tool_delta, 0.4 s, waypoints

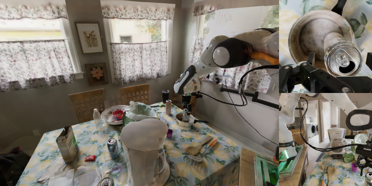R 370 530 846, 9 100 0, -1 1 -100, 88. Camera 663, -2 36 93, 100 7 0

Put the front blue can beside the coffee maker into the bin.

R492511444500500502499
